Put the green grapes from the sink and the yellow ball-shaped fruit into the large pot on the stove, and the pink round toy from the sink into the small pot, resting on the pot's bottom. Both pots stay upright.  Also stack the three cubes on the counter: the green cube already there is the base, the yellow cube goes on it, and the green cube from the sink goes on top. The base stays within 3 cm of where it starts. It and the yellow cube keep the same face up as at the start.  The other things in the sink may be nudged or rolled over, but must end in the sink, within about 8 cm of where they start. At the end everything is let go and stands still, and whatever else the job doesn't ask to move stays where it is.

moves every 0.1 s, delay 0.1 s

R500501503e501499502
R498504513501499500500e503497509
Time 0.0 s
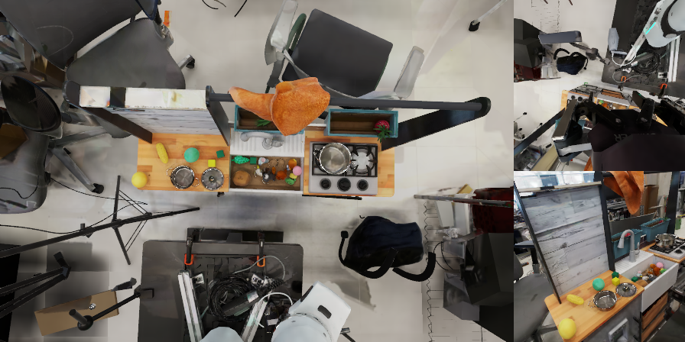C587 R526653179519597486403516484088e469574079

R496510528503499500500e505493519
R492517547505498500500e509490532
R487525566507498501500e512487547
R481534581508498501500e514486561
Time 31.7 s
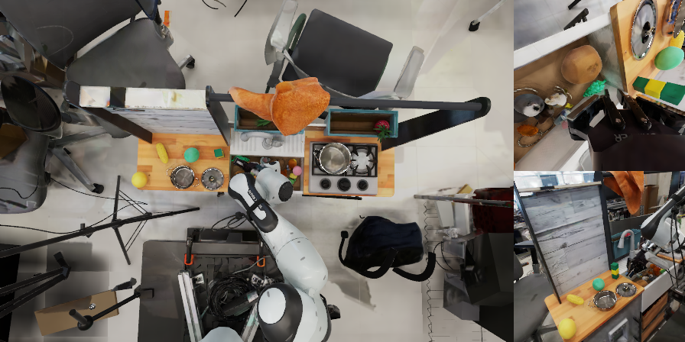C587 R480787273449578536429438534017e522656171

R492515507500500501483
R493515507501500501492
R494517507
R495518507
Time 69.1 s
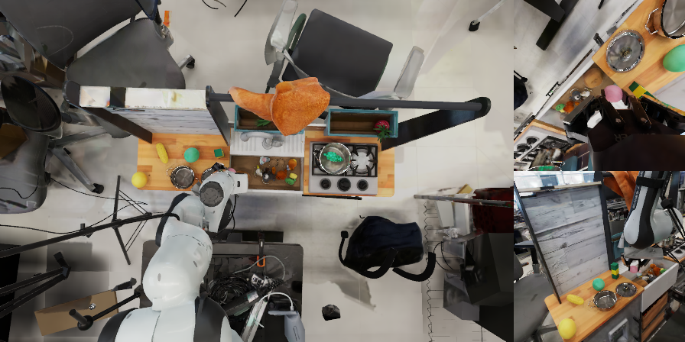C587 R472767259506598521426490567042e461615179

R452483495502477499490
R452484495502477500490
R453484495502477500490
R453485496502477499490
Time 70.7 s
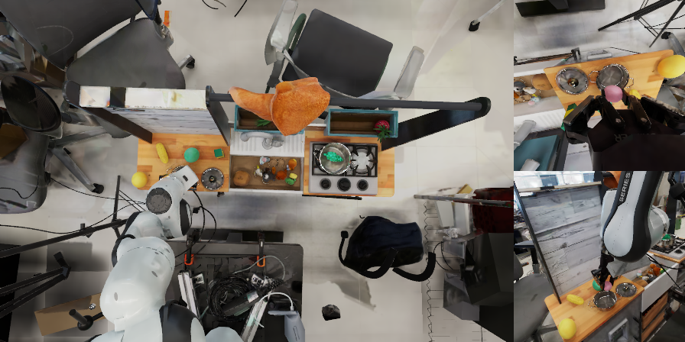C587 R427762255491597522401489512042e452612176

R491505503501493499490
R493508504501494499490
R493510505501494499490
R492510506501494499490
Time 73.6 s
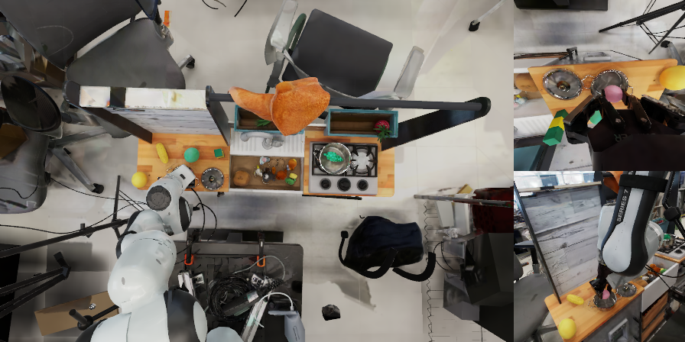C587 R424771255490598520401489505042e451619179

R498509503
R498509502
R498509501
R498509501
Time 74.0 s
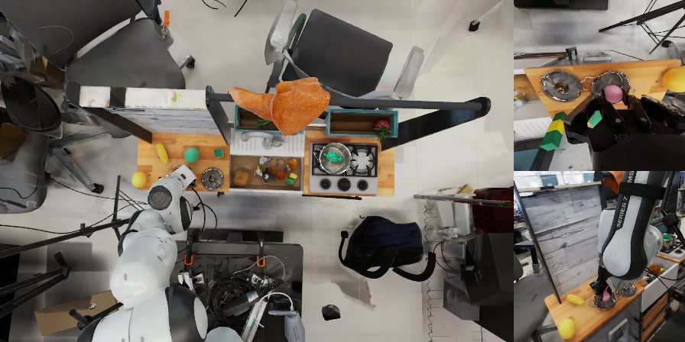C587 R424773255490597520401489505042e451621180

R498506501
R498504502
R498502502
R498501502
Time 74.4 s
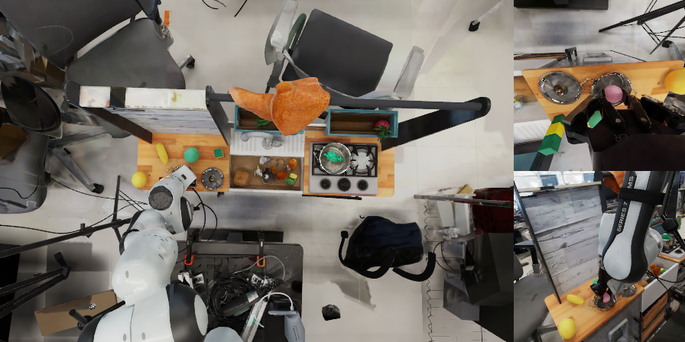C587 R424775255490597520401489505042e450622180

R498501502
R499501501
hold
hold
hold
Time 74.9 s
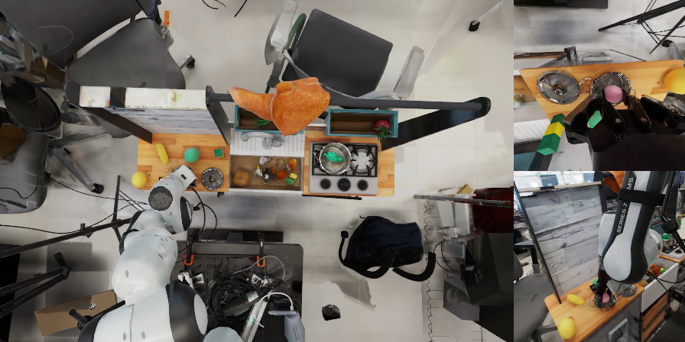C587 R423775255490597521401489504042e450623180

hold
hold
hold
hold
hold
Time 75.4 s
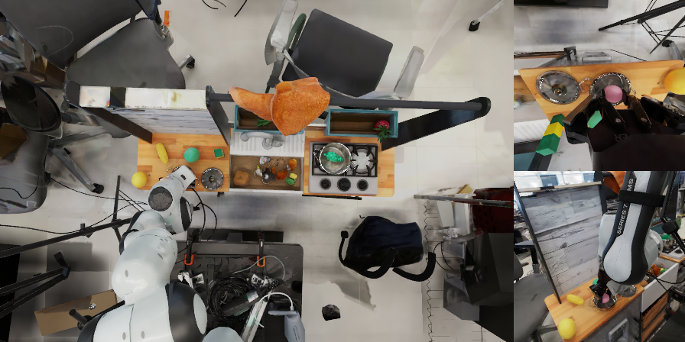C587 R423775255490597521401489504042e450623180

hold
hold
hold
R499499500500501500540
R499499500500501500540
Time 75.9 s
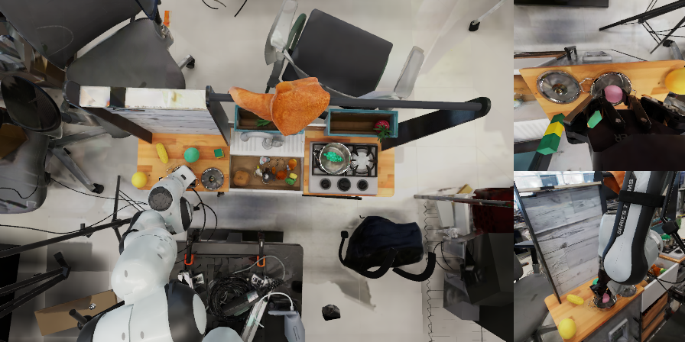C587 R423775255490597521401489504042e450623180

R500499500500501500540
R500498500500501500533
R501488499500500500525
R501477498500500500516
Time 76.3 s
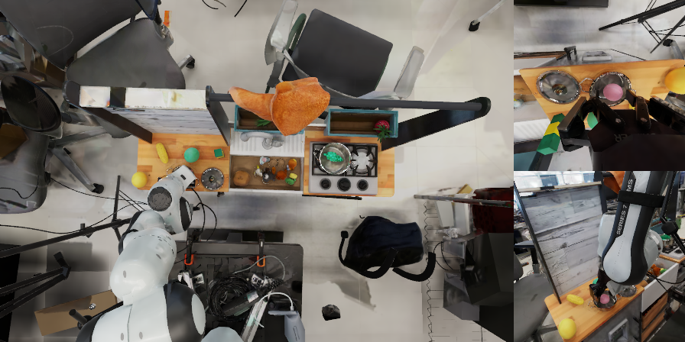C587 R423775255491597522401489505074e449622180

R495463496500500500507
R490451491
R479454486498500498500
R470462481497500497500
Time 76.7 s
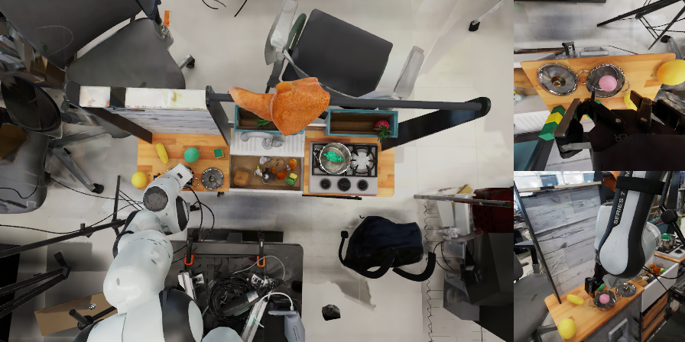C587 R420765258490596525401489505081e447617177

R463471479496501496500
R460479479496501495500
R460484481496501495500
R461487485497501495500
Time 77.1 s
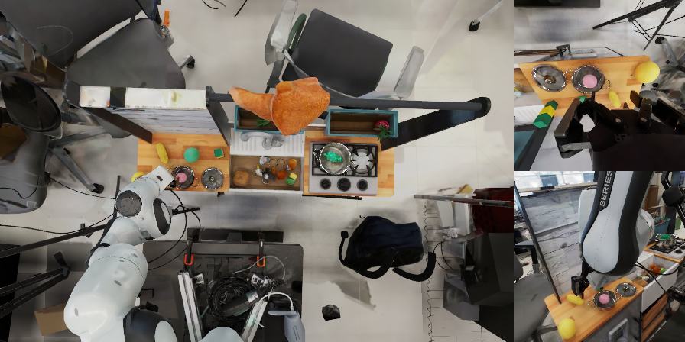C587 R406758254493597524400492505081e438612170

R461489489497501495500
R462491491497501495500
R462494492497501495500
R464497493497501496500
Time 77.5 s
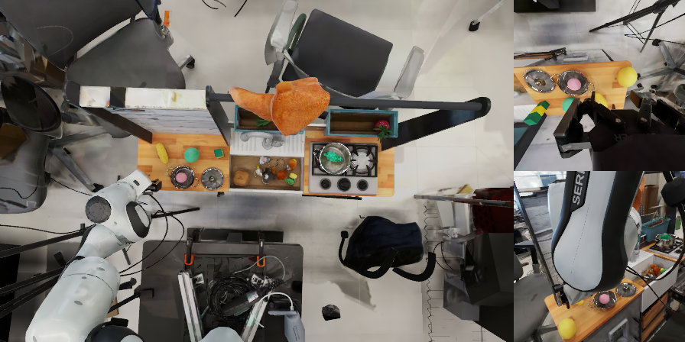C587 R392754251497597523400495506081e428612164

R475502496497501496500
R482510498497501496500
R488516500498501496500
R491519501498500496500
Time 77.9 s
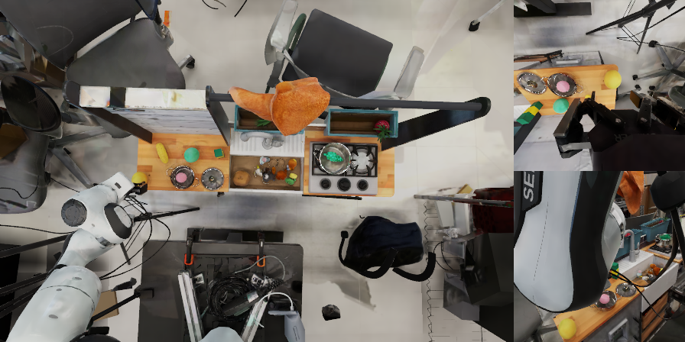C587 R383754249498597523400497507081e423613160

R492519501498500496500
R495515501498500497500
R498514502498500497500
R502514502498500497500
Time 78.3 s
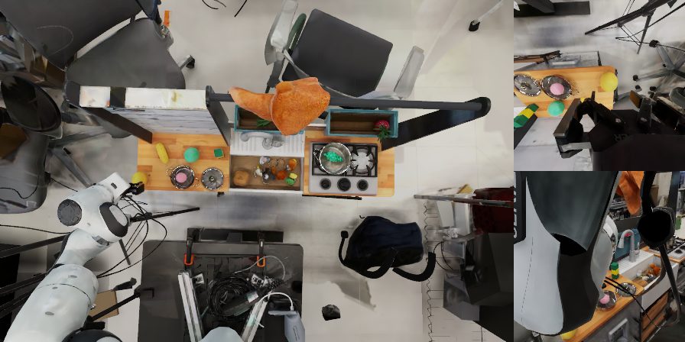C587 R379757249499597523400498507081e420617160

R504514501497500497500
R505515501497500498500
R504515500497500498500
R504514500498500498500
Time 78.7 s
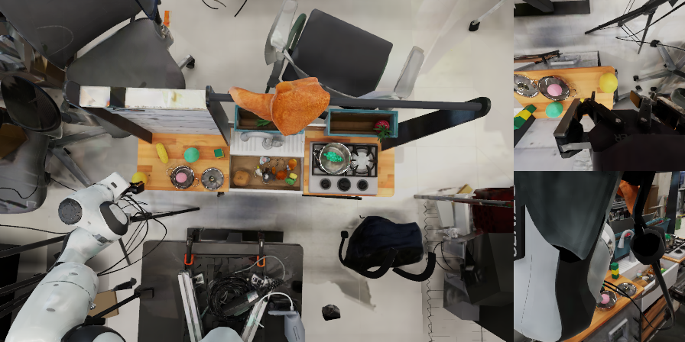C587 R379760250500597523400499507081e419619161

R504511500
R504508500
R504506500
R504505500
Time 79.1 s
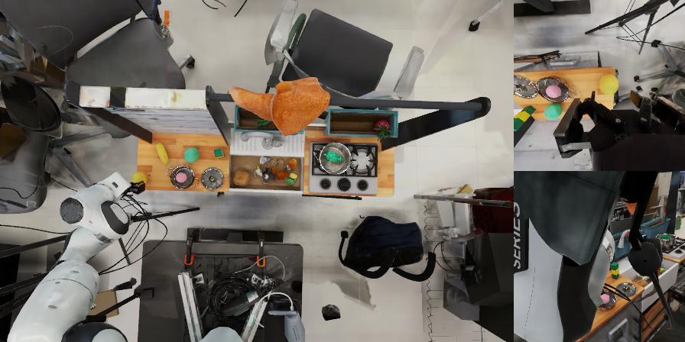C587 R379761250501597523400499507081e419621161

R505505500
R504504500
R503502501
hold
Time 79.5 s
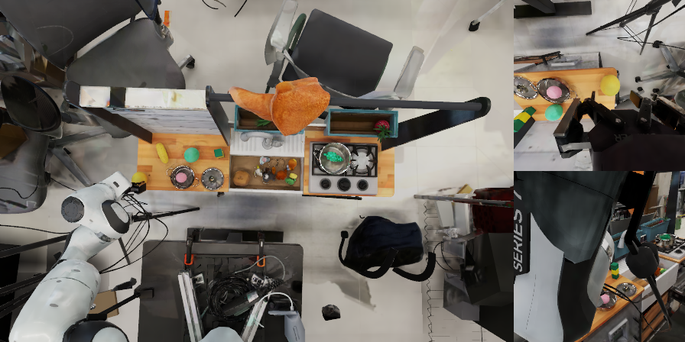C587 R380763250502598521400500508081e419621162

hold
hold
hold
hold
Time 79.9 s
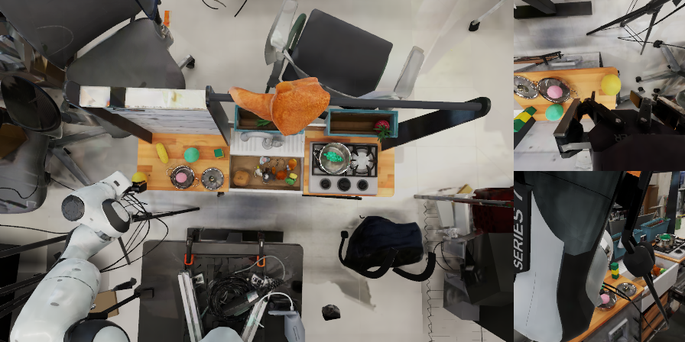C587 R380763250502598521400500507081e419622162

hold
hold
hold
hold
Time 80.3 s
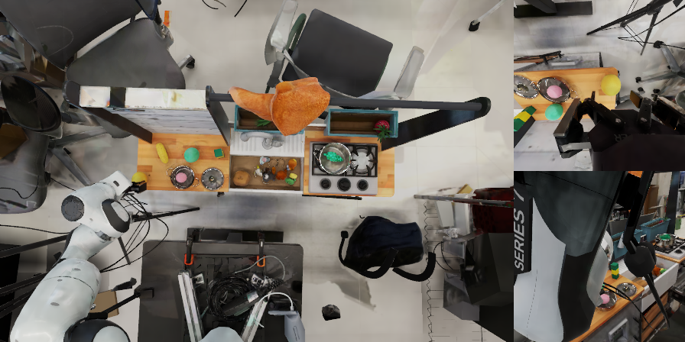C587 R380763250502598521400500507081e419622162

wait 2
R498509501
R496519503
R497519504
R497524506
R497525508
R497523508
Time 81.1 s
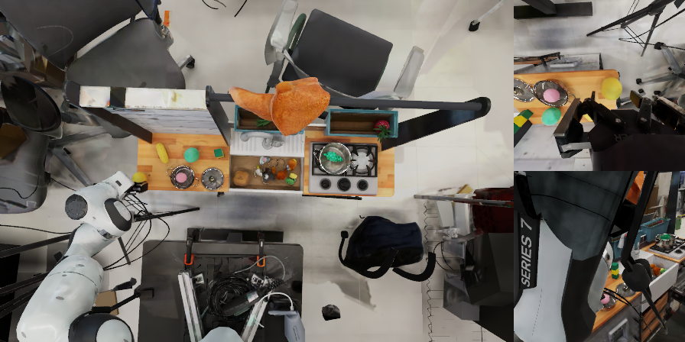C587 R380768250502598520400501507081e419626164

R497521508
R496518508
R496516508
R496514507
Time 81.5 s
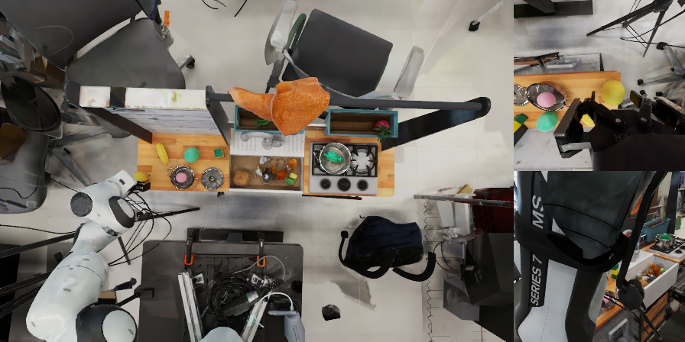C587 R380773251503598520400501507081e418630165

R497510506
R497510505
R497510505
R497510504
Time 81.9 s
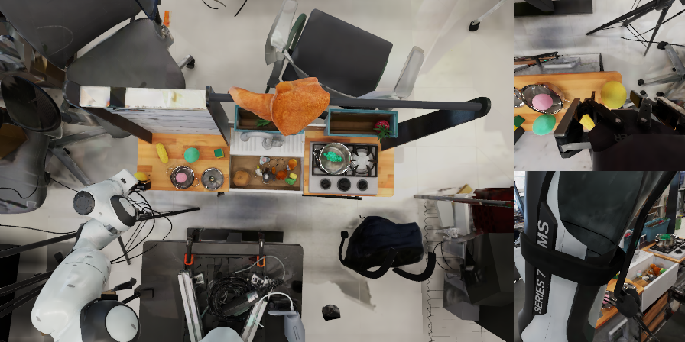C587 R380776252503598520400501507081e418633166

R497509504
R497506504
R497504504
R497503504
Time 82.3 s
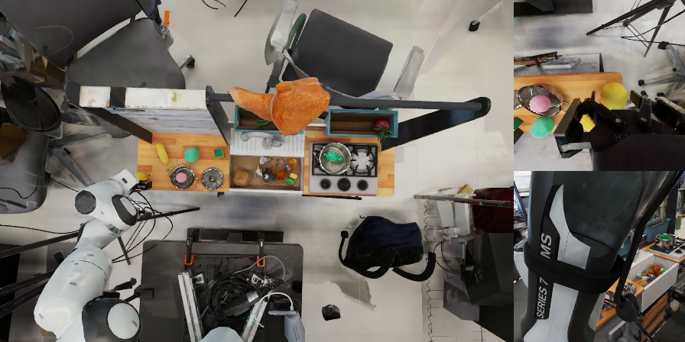C587 R380777252503598520400501507081e418634166

R497503503
R497503503
R498503503
R498502502
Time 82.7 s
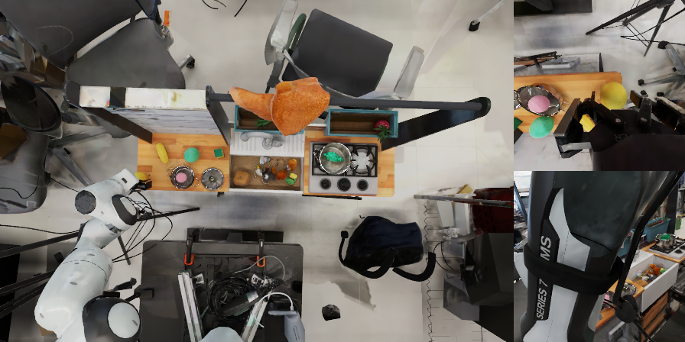C587 R379778252502598520400501507081e418635166

R499501501
hold
hold
hold
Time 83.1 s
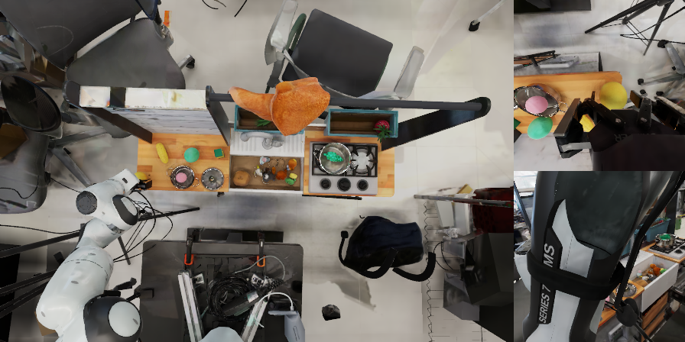C587 R379778253502598521400500507081e418636166

hold
R500499500499500500460
R500499500499500500460
R500499499499500500460
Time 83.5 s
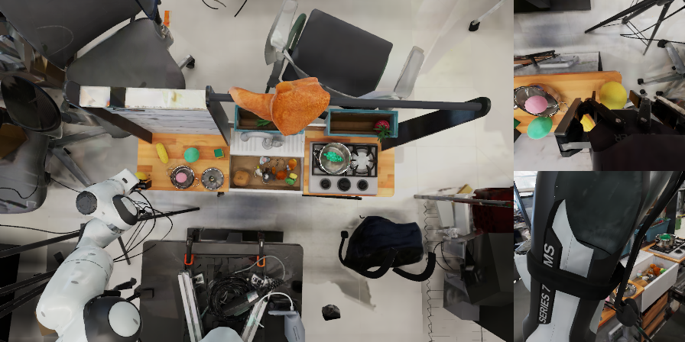C587 R379778253502598521400500507069e418636166

R501500499499500500460
R501500499499500500460
R501500499499500500460
R501489498499500500460
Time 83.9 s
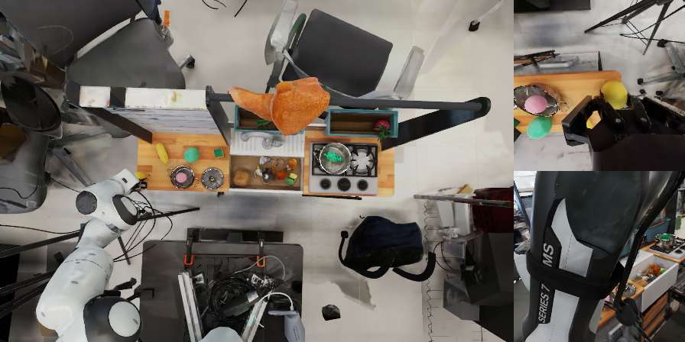C587 R379778253502598521400500507048e418635166

R501478497499500500460
R506464497499500500460
R513452495
R530456493
